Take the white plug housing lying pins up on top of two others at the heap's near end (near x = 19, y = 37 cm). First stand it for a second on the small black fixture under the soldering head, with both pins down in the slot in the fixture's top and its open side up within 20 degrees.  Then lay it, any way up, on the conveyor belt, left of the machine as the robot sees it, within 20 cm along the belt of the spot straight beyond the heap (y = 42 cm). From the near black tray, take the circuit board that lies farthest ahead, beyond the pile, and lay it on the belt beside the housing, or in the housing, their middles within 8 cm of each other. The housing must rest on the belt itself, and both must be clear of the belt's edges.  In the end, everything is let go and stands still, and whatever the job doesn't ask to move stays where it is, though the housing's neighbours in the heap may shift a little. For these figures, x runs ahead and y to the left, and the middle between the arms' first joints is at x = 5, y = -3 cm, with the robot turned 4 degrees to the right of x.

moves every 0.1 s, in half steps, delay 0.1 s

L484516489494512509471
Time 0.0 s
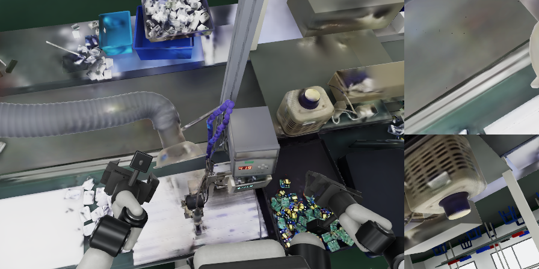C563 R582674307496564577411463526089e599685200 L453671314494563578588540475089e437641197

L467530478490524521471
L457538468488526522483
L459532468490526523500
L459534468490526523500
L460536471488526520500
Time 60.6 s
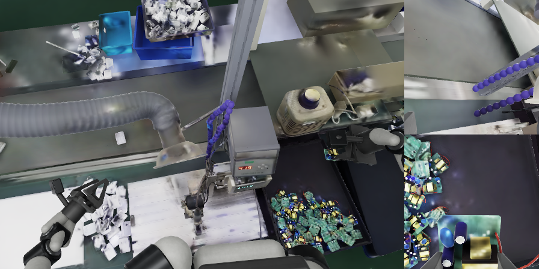C563 R595672326465593509503492600028e614626230 L421699312548522585567428480067e433623218

R463390494508492526490 L528412442508516467500
R456394494510490526490 L530414446506516466500
R452398494510490526490 L532416447506516466500e535500451
R443408492508490526490 L535418451508516467500e533504453
R437416491508492526490 L536418456509516469500
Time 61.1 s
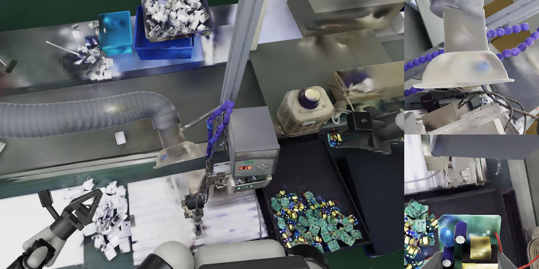C563 R583645324443581512498484599028e614624228 L429677299564500577538413468067e441620207

R427434487506492525490 L538424458505516468500
R419442486508492526490 L543422461505516468500
R419460486506492521490 L538432468507514473500
R421472486505494517490 L533442475504512474500e514526464
R429480488505496515490 L530448479504512478500e510534463
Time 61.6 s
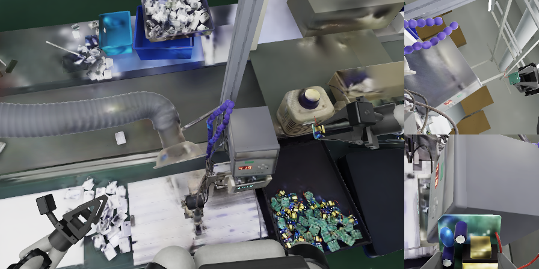C563 R565629321426566511494477597028e613623228 L439660290570478568509408461067e447620200

R429486486505496515490 L528448480505510481500
R427490485504494515490 L527450482506510479500
R425494485504494515490 L530448481506512477500
R449498491503498509490 L517464485505506485500e502536474
R449500489503496509490 L505482493503502494500e498542475
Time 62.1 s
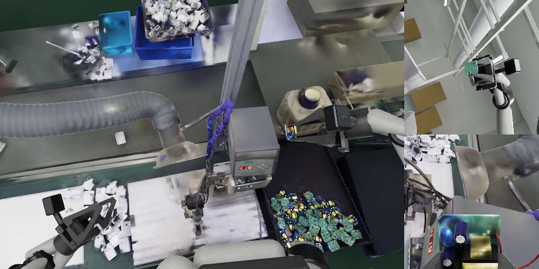C563 R548626318417555510493472596028e613623228 L446648285570463561488410459067e450625194

R437496487504496513490 L498496498
R420498482504494515490 L502496502
R447500487503496509490
R449504487503496509490 Le494530489
R438504485504496511490 Le494536487
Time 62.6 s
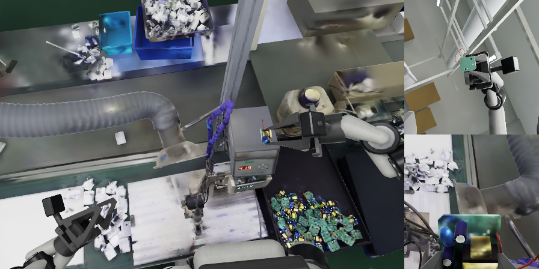C563 R535624316412546509493469595028e613622230 L447647285570462560487410458067e450630191

R421506478504494511490
R448504485503496507490
R450508485503496507490
R440510485502498511490 Le495528491
R425514477502496511490 Le495530491
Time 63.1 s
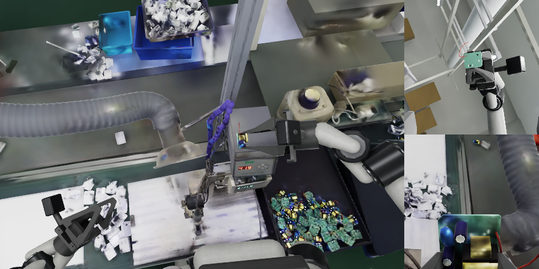C563 R520624313408538508494465593028e612621232 L447647285570462560487410458067e449633189

R450512483501496506490
R452514484501496504490
R440518482501498506490
R424524473501496506490
R450518481 Le497520495
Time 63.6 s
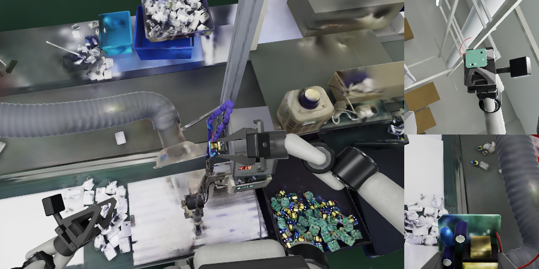C563 R506627309405532507494462592028e611618238 L447647285570462560487410458067e449636188

R454518482499498504490 Le497520495
R443520480501498508490
R426528471499496506490e469468537
R451524479e472474520
R451516479504498501490
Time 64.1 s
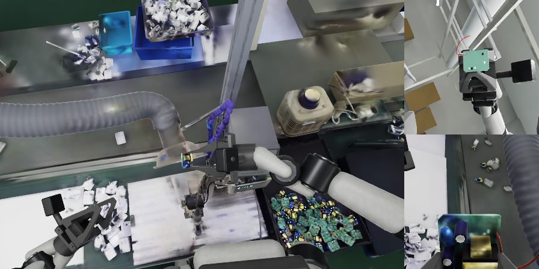C563 R491632304404528503493463593028e607613246 L447647285570462560487410458067e448639188

R444510484505500507490
R431526476501496506490
R451524479
R451524477502496502490e458474529 Le498512498
R441520476503498505490e448470534 Le498512498
